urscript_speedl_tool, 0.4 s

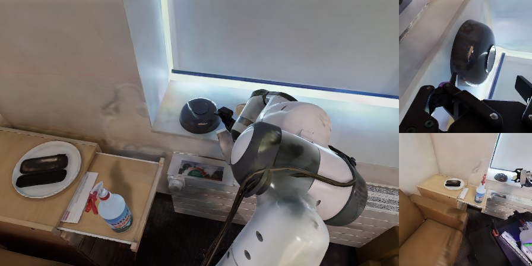R 74 848 703, -51 47 72, -27 -88 39, 85. Camera 988, 0 79 61, 100 0 0

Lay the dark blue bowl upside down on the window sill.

halt
